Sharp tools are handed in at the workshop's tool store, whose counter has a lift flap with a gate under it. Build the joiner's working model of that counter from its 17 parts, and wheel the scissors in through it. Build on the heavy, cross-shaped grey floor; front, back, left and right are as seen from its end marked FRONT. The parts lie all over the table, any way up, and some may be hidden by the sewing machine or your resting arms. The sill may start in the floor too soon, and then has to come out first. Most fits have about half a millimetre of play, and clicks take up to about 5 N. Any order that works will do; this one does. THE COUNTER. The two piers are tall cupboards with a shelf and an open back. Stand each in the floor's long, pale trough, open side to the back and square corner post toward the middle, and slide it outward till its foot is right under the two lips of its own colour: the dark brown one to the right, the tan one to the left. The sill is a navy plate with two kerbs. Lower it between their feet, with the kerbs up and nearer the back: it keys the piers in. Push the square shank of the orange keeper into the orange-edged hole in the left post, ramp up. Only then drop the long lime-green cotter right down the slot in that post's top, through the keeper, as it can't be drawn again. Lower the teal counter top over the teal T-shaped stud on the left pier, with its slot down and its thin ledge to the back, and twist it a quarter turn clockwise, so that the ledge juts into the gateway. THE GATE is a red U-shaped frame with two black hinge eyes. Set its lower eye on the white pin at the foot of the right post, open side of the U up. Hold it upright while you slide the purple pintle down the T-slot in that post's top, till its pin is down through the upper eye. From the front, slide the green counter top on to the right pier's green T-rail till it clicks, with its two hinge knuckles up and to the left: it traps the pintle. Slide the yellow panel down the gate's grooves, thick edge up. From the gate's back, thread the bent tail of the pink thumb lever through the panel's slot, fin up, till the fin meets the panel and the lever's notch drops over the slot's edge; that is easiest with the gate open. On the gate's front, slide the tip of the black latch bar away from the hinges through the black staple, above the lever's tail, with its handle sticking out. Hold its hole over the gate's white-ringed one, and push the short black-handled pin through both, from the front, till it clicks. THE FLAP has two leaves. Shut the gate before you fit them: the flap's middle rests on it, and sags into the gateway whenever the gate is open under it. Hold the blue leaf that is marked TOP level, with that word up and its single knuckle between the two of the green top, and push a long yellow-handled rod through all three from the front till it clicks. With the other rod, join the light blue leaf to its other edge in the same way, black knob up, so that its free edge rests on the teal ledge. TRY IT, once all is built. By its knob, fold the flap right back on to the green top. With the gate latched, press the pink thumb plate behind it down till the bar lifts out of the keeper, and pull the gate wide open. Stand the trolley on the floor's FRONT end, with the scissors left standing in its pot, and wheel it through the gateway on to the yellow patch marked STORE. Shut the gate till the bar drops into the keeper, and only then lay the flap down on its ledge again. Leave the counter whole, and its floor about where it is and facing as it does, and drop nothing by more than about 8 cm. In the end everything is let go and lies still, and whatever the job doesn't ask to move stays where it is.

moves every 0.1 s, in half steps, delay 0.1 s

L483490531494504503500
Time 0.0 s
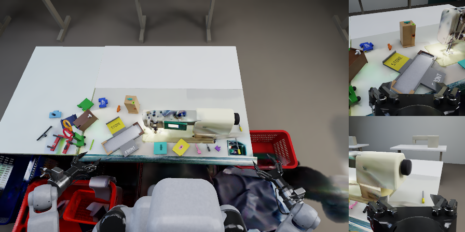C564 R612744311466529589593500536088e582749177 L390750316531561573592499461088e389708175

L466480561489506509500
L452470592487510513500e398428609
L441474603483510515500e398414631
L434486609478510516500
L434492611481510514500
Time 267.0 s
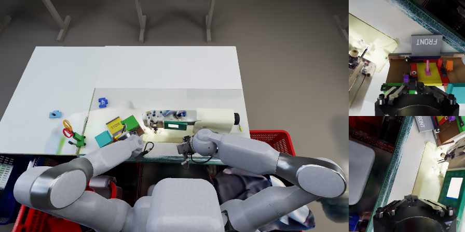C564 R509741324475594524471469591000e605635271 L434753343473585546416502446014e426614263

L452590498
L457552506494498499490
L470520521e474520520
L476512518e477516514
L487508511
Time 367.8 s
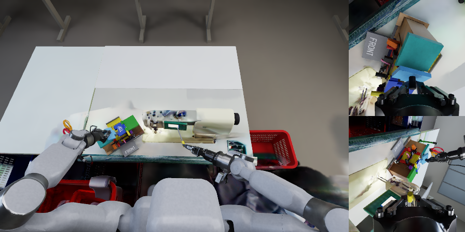C564 R507724320420538546450415482011e616637238 L406749348516584552416484552015e403620247

R413500486490490519490e523554604
R419502489490490517490e504542607
R418504493492492519490
R415510490492490519490
R409520486488488519490
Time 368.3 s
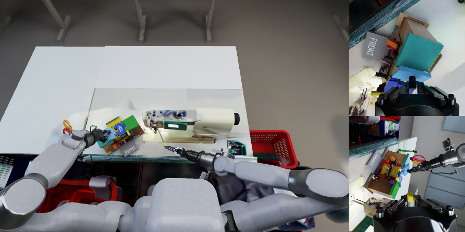C564 R484724317411526537467407486011e617649267 L406749348516584552416484552015e403620247

R405526489488488521490
R401542489488486523490
R401554489486484523490
R398568493486486521490
R398576497488486521490
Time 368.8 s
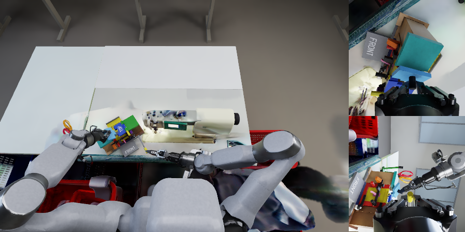C564 R460733314403510523488401493011e599664301 L406749348516584552416484552015e403620247

R399584503493492513490
R400588513
R419570525
R438558539
R462534541e479542508
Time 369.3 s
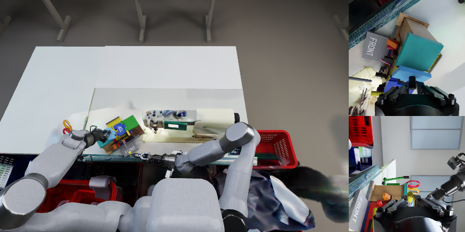C564 R436753315402504518496400498011e576689319 L406749348516584552416484552015e403620247

R477514528e498528502
R492502517
R499500508
hold
hold
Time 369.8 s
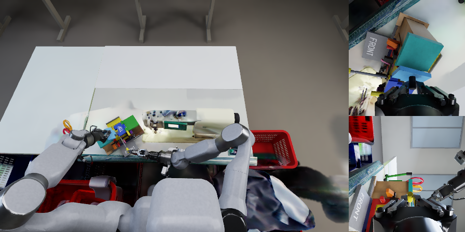C564 R432756320402503518496400497011e574695320 L406749348516584552416484552015e403620247

Re521518494
Re539542487
Re542548484
hold
hold
hold
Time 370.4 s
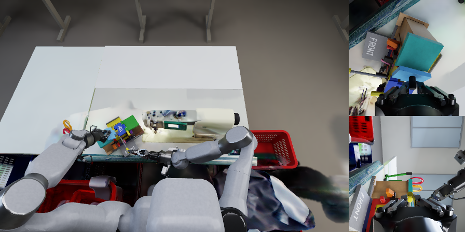C564 R432756320402503519496400498011e578700319 L406749348516584552416484552015e403620247

hold
hold
hold
hold
hold
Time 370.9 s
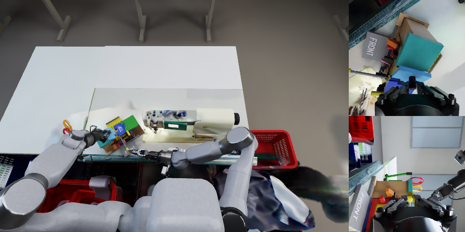C564 R432756320402503518496400497011e580701318 L406749348516584552416484552015e403620247

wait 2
L504502502
L506504505
L507504507
L507504507498502500490
L503504506
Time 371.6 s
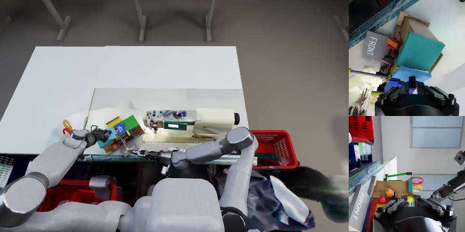C564 R432756320402503518496400497011e580702318 L407750349517584552416484552015e403620248

L501502506
L502502504
L504502502
L506502503500498500490
L506502503
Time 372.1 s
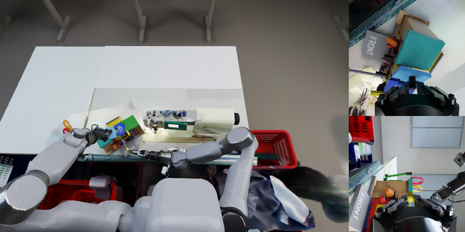C564 R432756320402503518496400497011e580702318 L407750350517584551416485553015e403621249

L508504501504496496490
L506506499509492493490
L506506497509490491490
L506500499509490491490
L504498498509494491490
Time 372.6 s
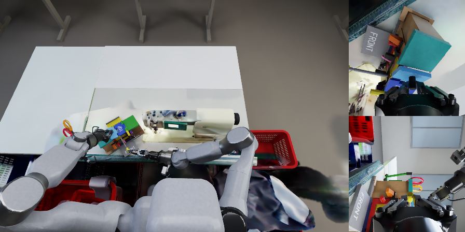C564 R432756320402503518496400497011e580702318 L408752350517581556413486547015e400622248

L502500498511496491490
L498500498511496489490
L500500496509498487490
L498500498507500489490
L496500500509500489490
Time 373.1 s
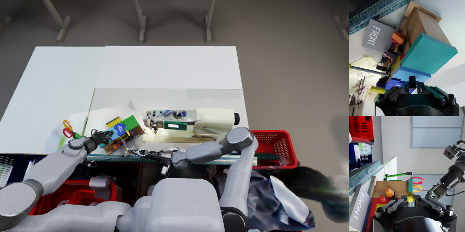C564 R432756320402503518496400497011e580702318 L409753349523574563411491544015e394626244

L496498502509500487490
L496500500509498487490
L494498499509498489490
L496500498509498489490
L496502498505500492490
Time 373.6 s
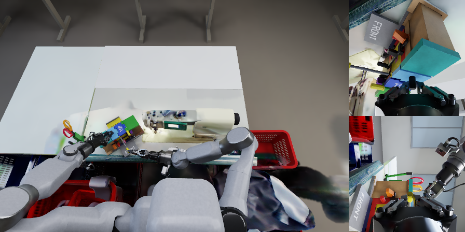C564 R432756320402503518496400497011e580702318 L409753350531566569410497543015e388631242

L496502498
L500500500
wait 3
L498496500
L496494500500500502490
L496494500
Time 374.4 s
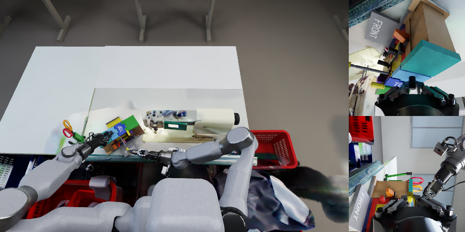C564 R432756320402503518496400497011e580702318 L408752350533564570410499543015e387632241

L498496502
L500496502
L500496502
L500496502
L500496502
L500496502
hold
L500500500
L502500498
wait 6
R498502504
R495502508
R495500510e481484508
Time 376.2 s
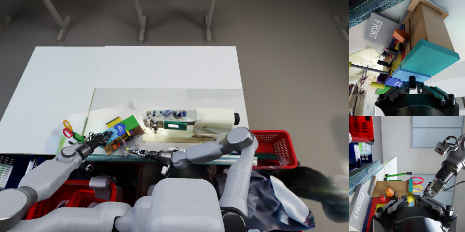C564 R432756321402504519496400497011e579701318 L408752349532564570410498544015e387632240

R493500507e479480508
R493500507
R493500509
R495498506
R495498508
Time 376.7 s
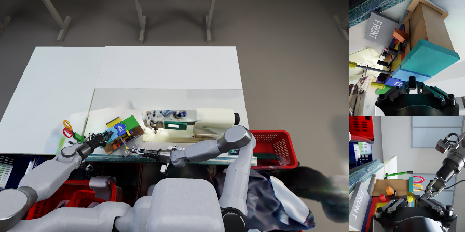C564 R431756323402504518496400497011e577700319 L408752349532564570410498543015e387632240

R493500509
R491500511
R493500507
R495498510
R493500511e488492505
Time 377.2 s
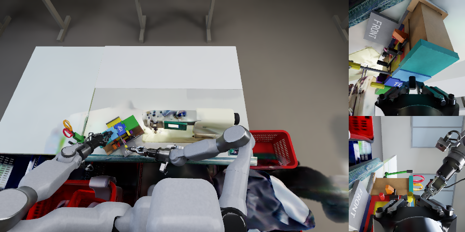C564 R430756324402504518496400497011e576699320 L408752349532564570410498543015e387632240

R491500511e486492505
R493500511
R493500511
R495500508
R495498508
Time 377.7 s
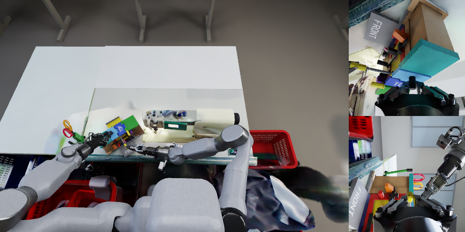C564 R428756327402503518496400497011e574699320 L408752349532564570410498543015e387632240

R495498512
R495498512
R495500514
R495500516
R492500519
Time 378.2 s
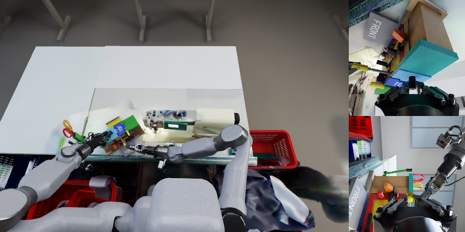C564 R427756327402503517496400498011e573699320 L408752350532564570410498543015e387632240

R494500518
R497500514
R495500514
R492500517
R495500514
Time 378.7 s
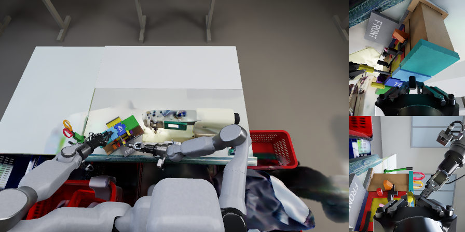C564 R426756330402503518496400497011e572699321 L408752349532564570410498543015e387632240

R499500510
R499500506
R499500506
R499500506
R499500506
R502500504
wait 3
R499500506498500500490 L498500500500500500514
R497500510 L498500500500500500509
R497500512 L500500500500500500506
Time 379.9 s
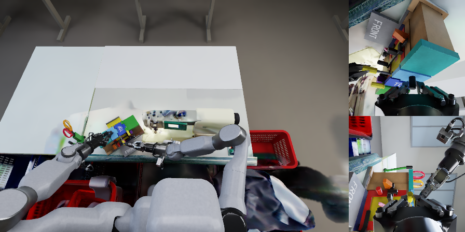C564 R425756332402504518496400498011e571699321 L408752349532564570410498544019e387632240

R495500506
R495500506
R493502505
R493502507500498502490
R495502506
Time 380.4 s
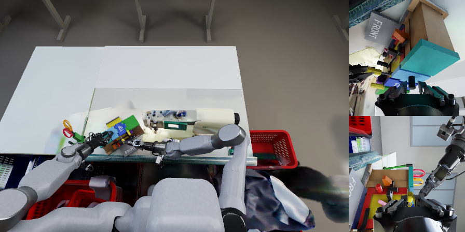C564 R424756334402503518496400498011e570699321 L408752349532564570410498544023e387632240

R495502506
R493500507
R493500505
R496502504
R494502503
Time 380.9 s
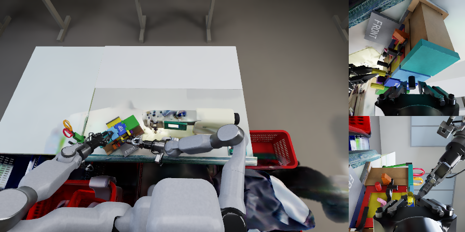C564 R423756336402503518497400498011e569699321 L408752349532564570410498544023e387632240

R493502505
R493500505
R496502504
R494502503
R493502505
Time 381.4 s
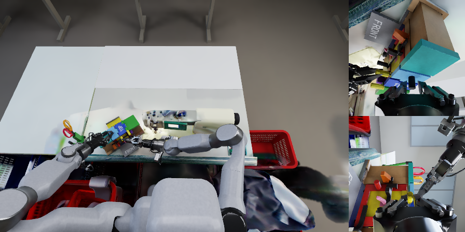C564 R422756338402503518497400498011e568700322 L408752349532564570410498544023e387632240

R493500505
R496500504
R498500504e504510498
Re506510499
hold
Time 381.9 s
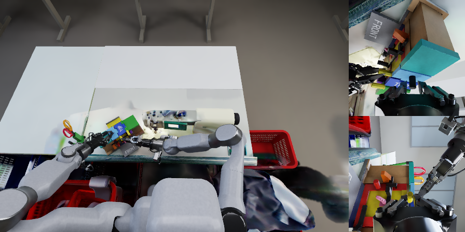C564 R420756338402503517497400498011e567701322 L408752349532564570410498544023e387632240

hold
hold
R502500502500500500514
R502500500500500500511
R502500500500500500508
R497500490
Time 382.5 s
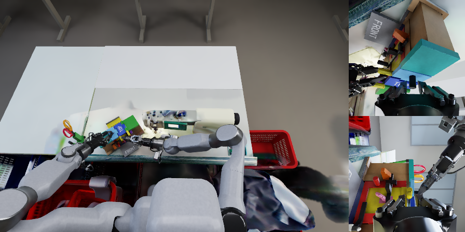C564 R421756340402503518497400498020e568701321 L408752349532564570410498544023e387632240

R497500490
R497500490
R497500490
R499500492
R498500496
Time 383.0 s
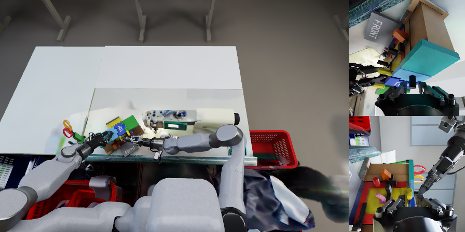C564 R421756339402503518497400498021e568701321 L408752349532564570410498544023e387632240

hold
hold
hold
hold
R518500498 L500500500500500500477
R535498493 L500500500500500500477
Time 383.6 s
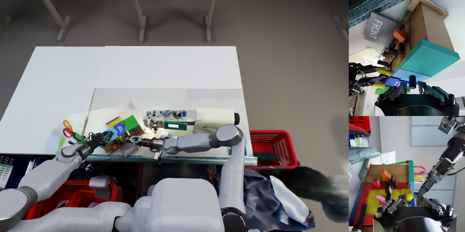C564 R421756339402503517497400498021e569699321 L408752349532564570410498544019e387632240

R575492489505500486500 L500500500500500500486
R604482481508500473500 L500500500500500500486
R620470479511500465500 L500500500500500500486
R621470467513498463500
R625470469513498463500
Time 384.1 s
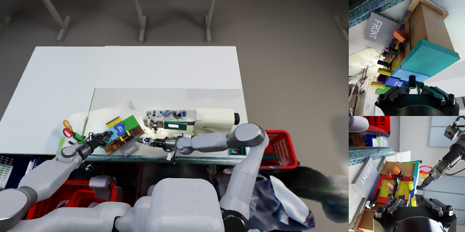C564 R444753336404522519476403492021e586682314 L408752349532564570410498544015e387632240

R625472469511496463500
R623470471511496463500
R623468473513496463500
R623470473511494463500
R625470475509492463500
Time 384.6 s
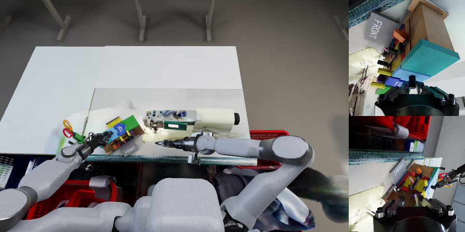C564 R476748328417552519445419481021e606655290 L408752349532564570410498544015e387632240

R624468479511492463500
R624468483511492463500
R600474485509492471500
R577478491506494478500
R539488493503498488500
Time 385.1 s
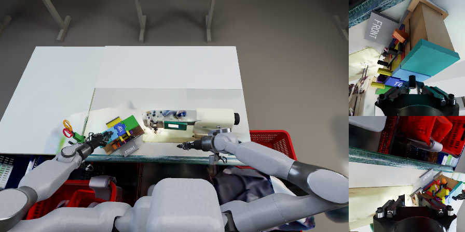C564 R506742323435574517425441470021e617644263 L408752349532564570410498544015e387632240

R510494501
hold
hold
hold
L498490500495498506490
L496478500493498511490
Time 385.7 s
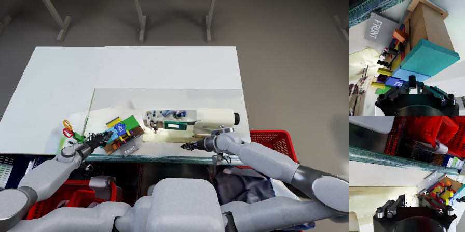C564 R509741322438576518423444469021e618643259 L408752349532565569410498543015e388631240

L502464502495500514490
L504458504497500510490
L507456507
L511456509
L517460514
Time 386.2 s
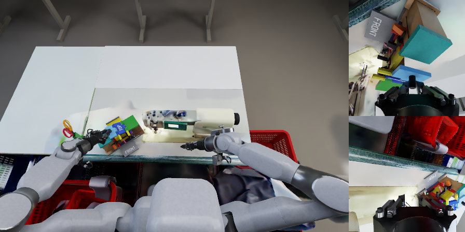C564 R509741322438576518423444469021e618643259 L408744349526570567410493543015e396624237

L522462518
L528468521
L532472523
L534480523
L536486523
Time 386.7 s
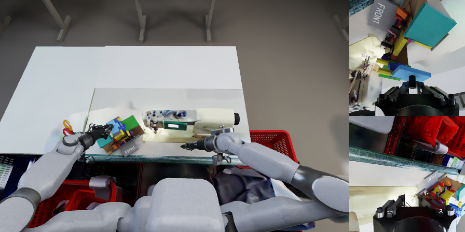C564 R509741322438576518423444469021e618643259 L414736354526569567410493543015e399622236

L536498523
L536504525
L536512523
L534516521
L532526519
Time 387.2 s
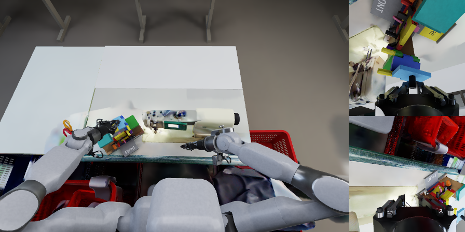C564 R509741322438576518423444469021e618643259 L423736360526569567410492543015e399622242

L530530519500500496490
L523538514505500490490
L517542510507500487490
L510538503507500487490
L504532500505500490490
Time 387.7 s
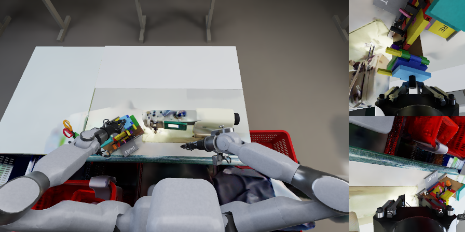C564 R509741322438576518423444469021e618643259 L429743364531564570410496543015e394626249

L502518500
L500510500
L498504500
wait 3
L500502500500500500514
L500502500500500500510
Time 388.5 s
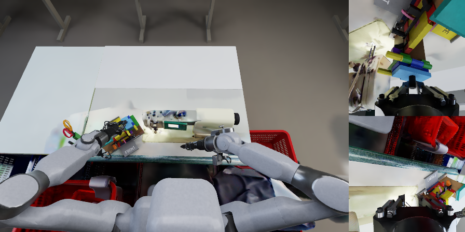C564 R509741322438576518423444469021e618643259 L429745364533562571410498543015e391630251

L500502500500500500508
hold
hold
hold
L495490488
L488478475
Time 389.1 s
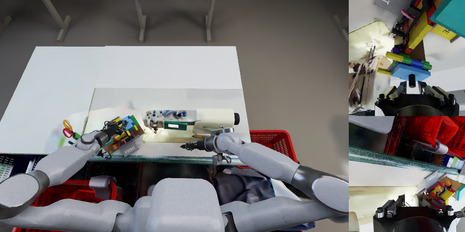C564 R509741322438576518423444469021e618643259 L429746363533562571410499543023e392629251

L481474470495508512500
L472480471488516525500
L461488482480528540476
L457498490475538552476
L456504496471544552486
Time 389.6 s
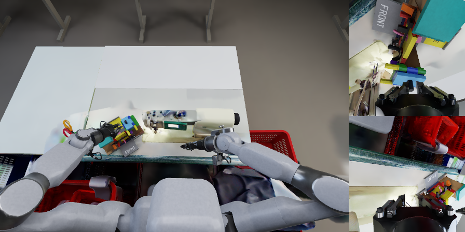C564 R509741322438576518423444469021e618643259 L422744356528577557419486558007e402621249

L461512492468546547500
L464520497466548543500
L472530496462550539500
L482538500459552534500
L492540503459554530500
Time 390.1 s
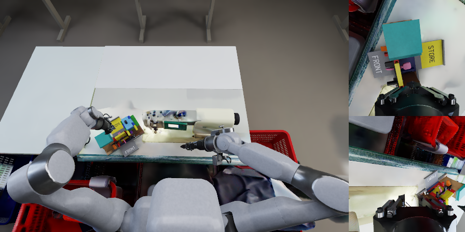C564 R509741322438576518423444469021e618643259 L413750352510598519461486591000e419618268

L499556508472538518500
L503570506485518509500
L500572498492506503500e480536542
L504564498e471532530
L504550500
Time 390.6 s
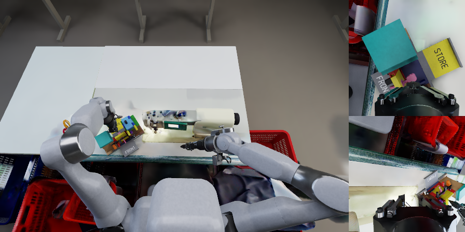C564 R509741322438576518423444469021e618643259 L412764352500600500484500599000e424626287

L504538498
L502520498
L502508496
hold
hold
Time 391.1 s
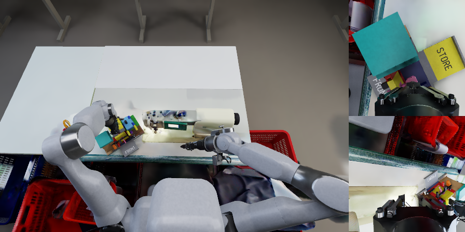C564 R509741322438576518423444469021e618643259 L412771352501600500484500599000e422630290

hold
L502504498
L502508500
L500510500
L500506500
L500506500e484504497
L500508500e484506499
L504510500
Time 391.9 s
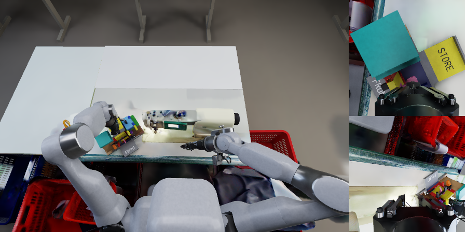C564 R509741322438576518423444469021e618643259 L412773352501600500484500599000e420631291

L502506500
L500506496
L501506494
L503506494
L501504492
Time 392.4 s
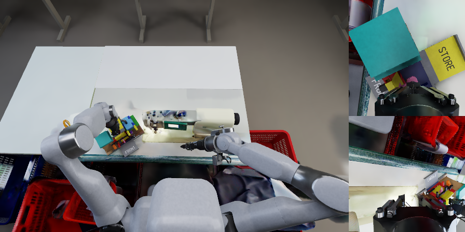C564 R509741322438576518423444469021e618643259 L413774352501600500484500599000e419631291

L501502490
L501500486
L501498490e489496489
L501498488e489496489
L505498488
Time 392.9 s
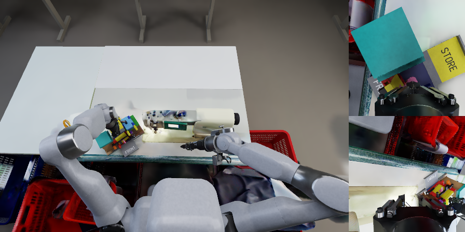C564 R509741322438576518423444469021e618643259 L413775350501600500484500599000e419631291

L505498488
L503498492
L503496492
L503496490
L503498490
